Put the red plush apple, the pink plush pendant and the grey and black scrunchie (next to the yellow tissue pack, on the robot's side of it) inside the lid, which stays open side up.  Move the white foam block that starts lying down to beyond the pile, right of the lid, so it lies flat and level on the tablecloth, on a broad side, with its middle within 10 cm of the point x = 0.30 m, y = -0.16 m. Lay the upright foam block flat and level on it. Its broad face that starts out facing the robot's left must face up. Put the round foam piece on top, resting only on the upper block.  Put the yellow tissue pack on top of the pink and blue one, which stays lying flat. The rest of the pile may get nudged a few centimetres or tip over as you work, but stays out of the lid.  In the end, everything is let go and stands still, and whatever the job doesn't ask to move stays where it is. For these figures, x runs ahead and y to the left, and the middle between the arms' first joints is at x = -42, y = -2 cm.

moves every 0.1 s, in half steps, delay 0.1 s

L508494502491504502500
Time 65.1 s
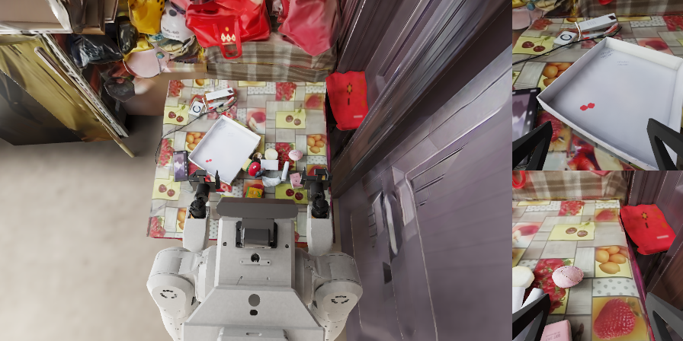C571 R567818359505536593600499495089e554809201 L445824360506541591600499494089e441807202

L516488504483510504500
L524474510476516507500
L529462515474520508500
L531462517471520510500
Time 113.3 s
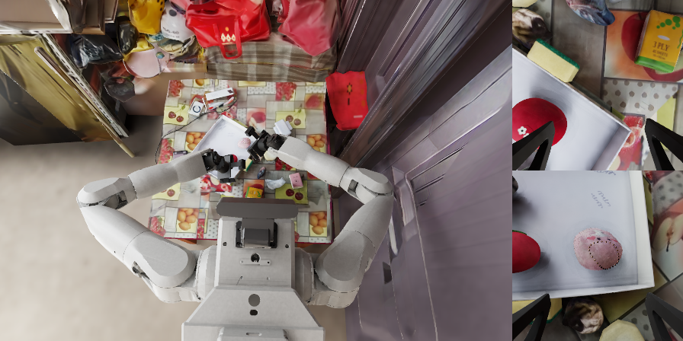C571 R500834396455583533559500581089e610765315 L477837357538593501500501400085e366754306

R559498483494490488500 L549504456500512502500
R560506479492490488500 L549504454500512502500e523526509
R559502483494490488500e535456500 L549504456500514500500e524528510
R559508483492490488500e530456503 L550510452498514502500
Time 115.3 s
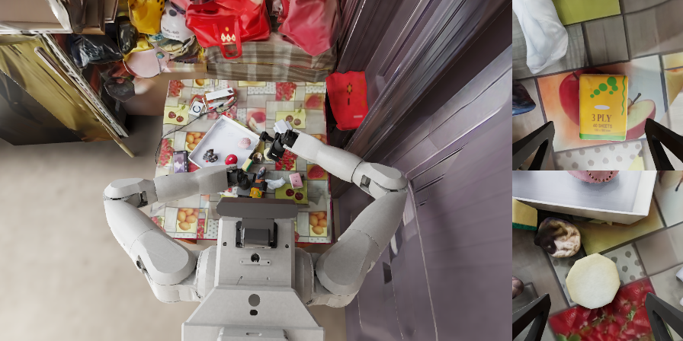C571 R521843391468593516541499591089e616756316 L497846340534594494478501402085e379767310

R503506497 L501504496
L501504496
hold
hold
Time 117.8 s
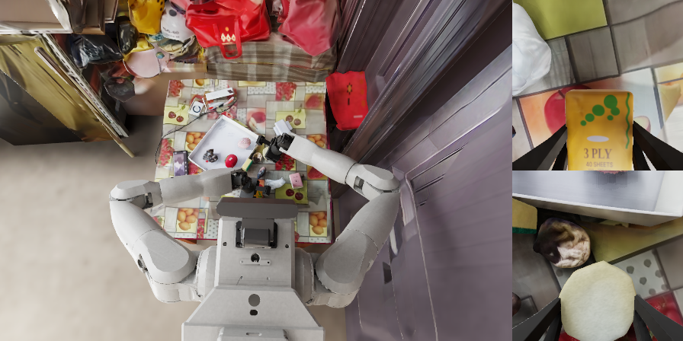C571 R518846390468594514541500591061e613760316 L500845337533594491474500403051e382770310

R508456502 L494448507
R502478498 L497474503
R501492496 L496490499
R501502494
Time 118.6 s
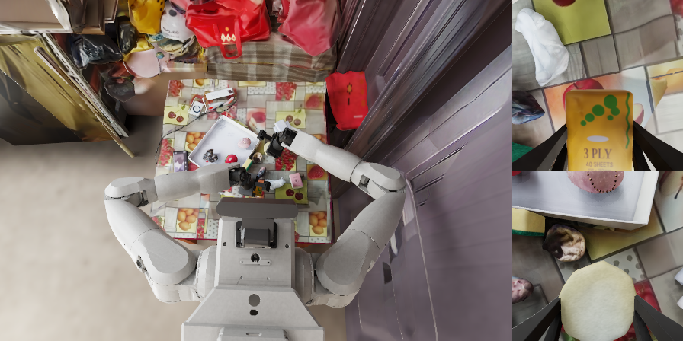C571 R519839391468594515541500591061e615756317 L500838338534594492475501403051e381768311

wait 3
R510490519500502500490 L521500507500492500490
R518480537500506500490 L541500511500486500490
R527480553502510500490 L554500514500478500490
R530482566504512499490 L564502508498476498490
R529486564502510498490 L562504508498474498490
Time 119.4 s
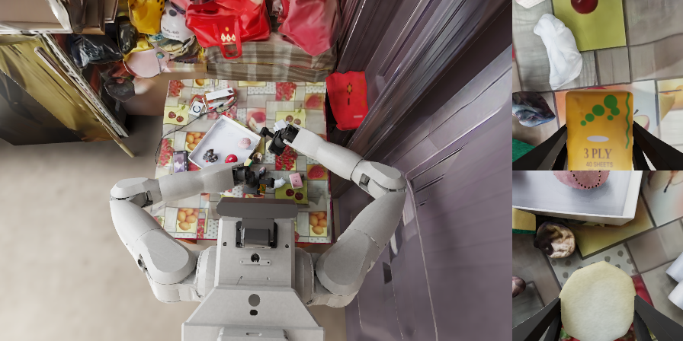C571 R524838398469594515546500589061e615755318 L508838341535594497490501400051e385769314

R528494560502510500490 L558500515500474502490e552426598
R520494558502508500490 L564486545506468501490e562430598
R520498558502508500490 L575484550506466501490e575448587
R523496561502510500490 L580490538503466503490e581470569
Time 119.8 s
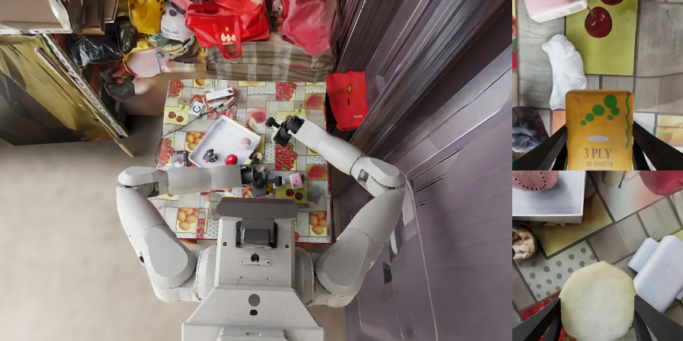C571 R530838408471594517551501586061e613754320 L516838343535594501506499400051e393764324

R523494561502510500490 L579494530503468503490e581492551
R524496559502510500490 L577498521502472500490e575510533
R521496562502510500490 L571498514500476500490
R520506558502508500490 L564500514500476500490
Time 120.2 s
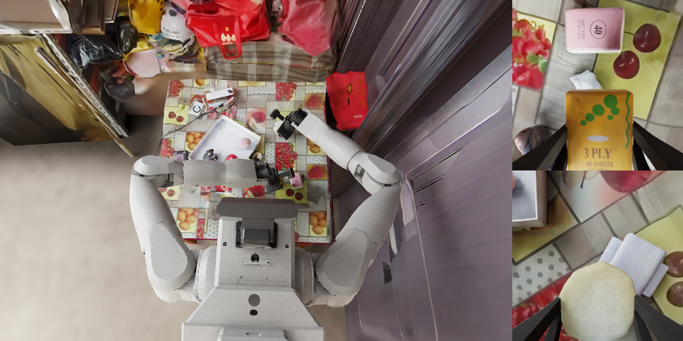C571 R535838418473594519558501582061e609754323 L529837347533594510527501404051e406764332

R518514555502508500490 L562502514500474498490
R508528537 L561508512500474500490
R502540519 L565508504498474500490e567518511
R497534505 L563510502496476499490e567500521
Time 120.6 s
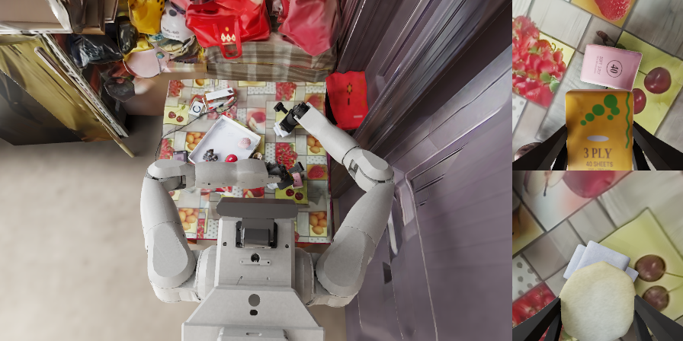C571 R538841427473594521561500579061e604755326 L539839351530594516546500411051e416770332

R494526499 L559500513500476498490
R498512500500500500530 L555502529505476497490
R499502506502500500530 L549522517502478498490e556510504
R499498506502500500523 L531548497498488502490e542506505
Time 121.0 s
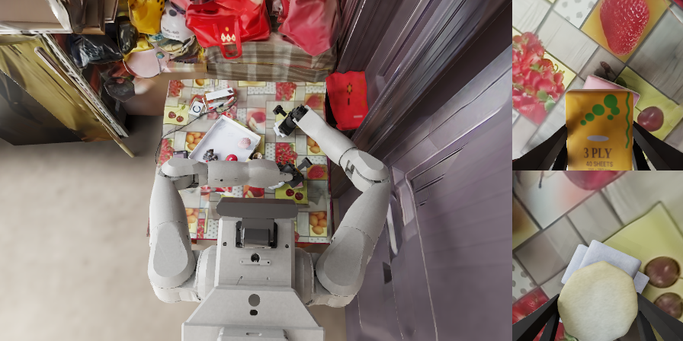C571 R538846425473594519561501579085e602757326 L549840355528594522560500420051e426772333

R501496506502500500505 L518550494
R501468504 L509530506
R503440503 L502518509
R502418502 L501508506502498500530
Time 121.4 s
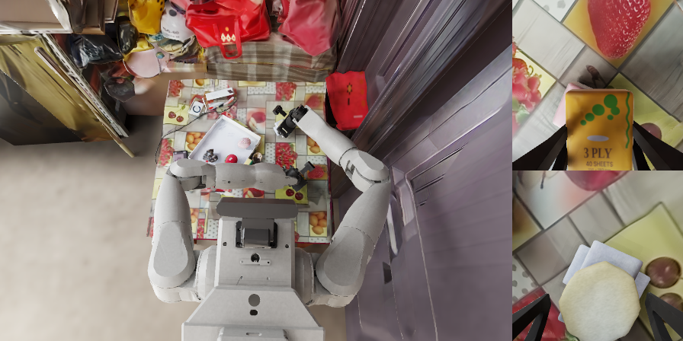C571 R536843424472594519560501580089e604755326 L552847353527594520561499421051e431774333

R512410509 L501504504502498500530
R515422505 L500504502502500500523
R508436500
R502444498 L500502502
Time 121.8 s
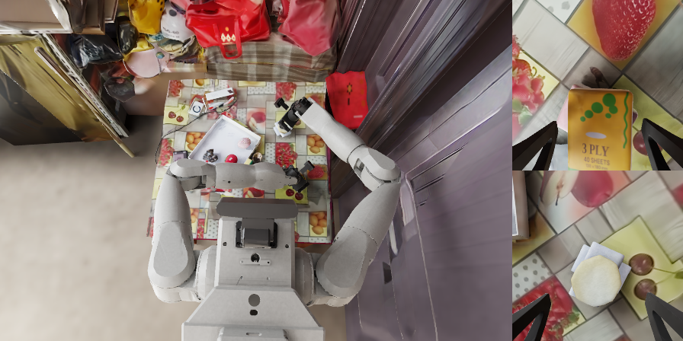C571 R538827426473594521561500580089e609749325 L551847354527594521561500421079e431773333

R500466498 L500472502
R500486500 L498444500
Re503482505 L499430494
R502504498e503482507 L500430502
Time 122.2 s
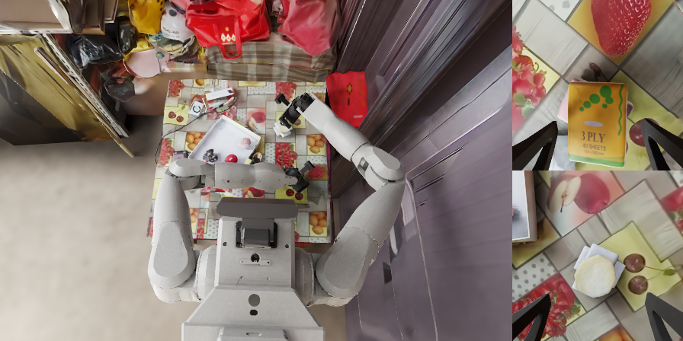C571 R538823425472594520561501580089e611746325 L551840352527594521561500421079e430771334

R503498503 L495448505e491450531
R500488510 L494462501e494446534
R499492506 L495464505
R502504498 L502464509
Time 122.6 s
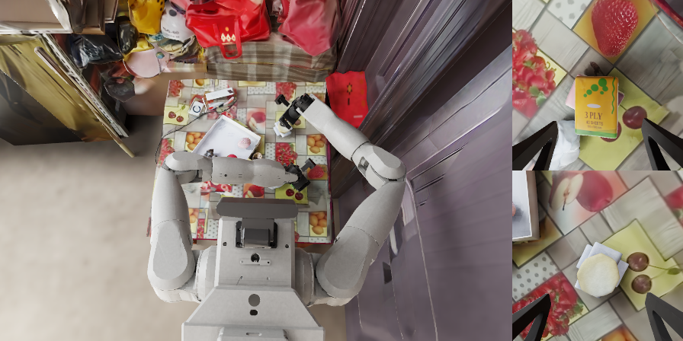C571 R538822426472594521560500580089e611745326 L550832353527594521561500421079e429765339

R503508497 L499476504
R500506498 L496484499e500464518
L496484499e499458522
L499476506
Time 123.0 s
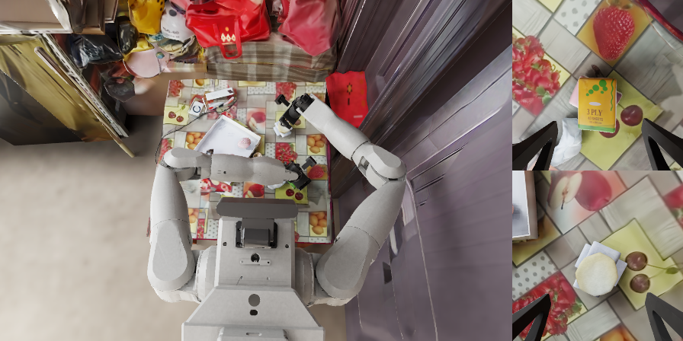C571 R538822425472594521560500580089e611744326 L549830351526595520561500421079e429760341

L506470510
L502484500
L501494496e501484506
Le501486506
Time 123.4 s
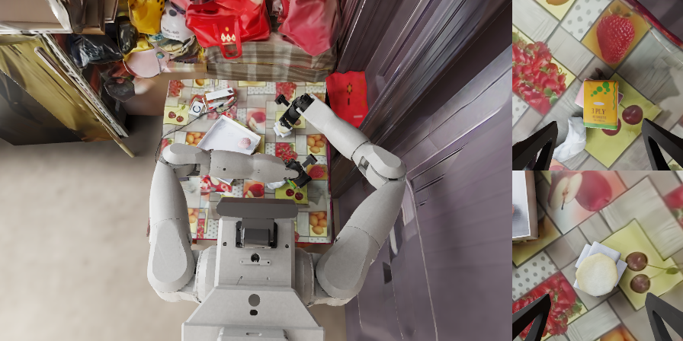C571 R538822425472594521560500580089e611744326 L550826353527594521562500421079e429756343

hold
L503494503
L502496500
hold
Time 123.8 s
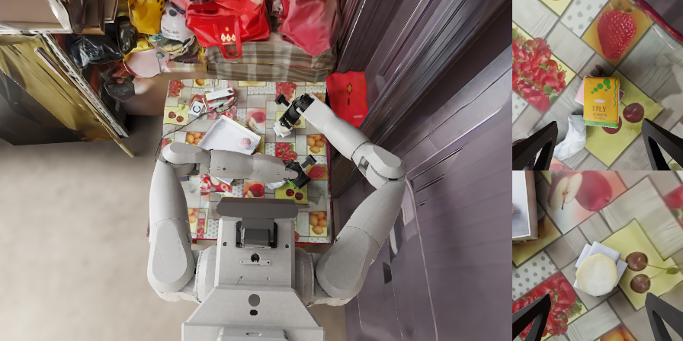C571 R538822425472594521560500580089e611744326 L549826353526594521562501421079e429756343

hold
hold
hold
hold
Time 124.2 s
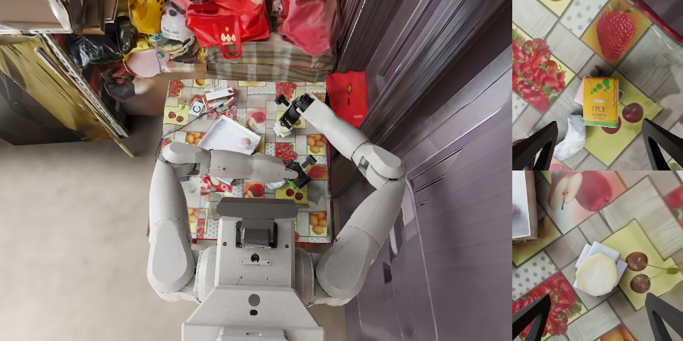C571 R538822425472594521560500580089e611744326 L550826353526594521562501421079e429755343

hold
hold
hold
hold
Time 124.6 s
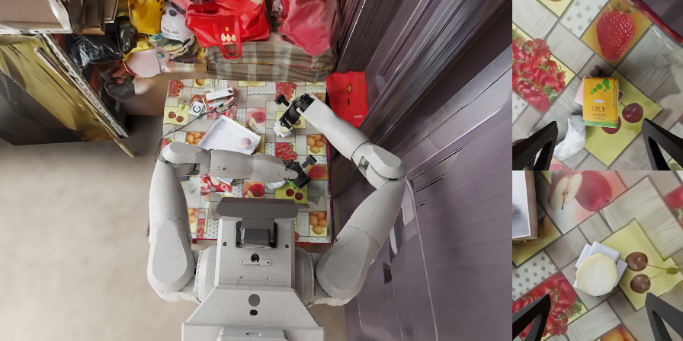C571 R538822425472594521560500580089e611744326 L550826353527594521562501421079e429755343

hold
hold
hold
hold
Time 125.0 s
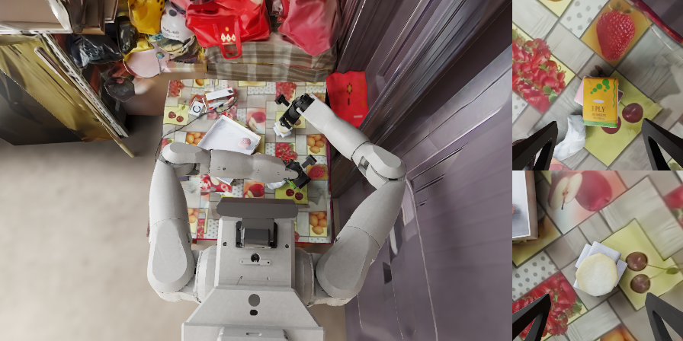C571 R538822425472594521560500580089e611744326 L550826353527594521561501421079e429755343

done
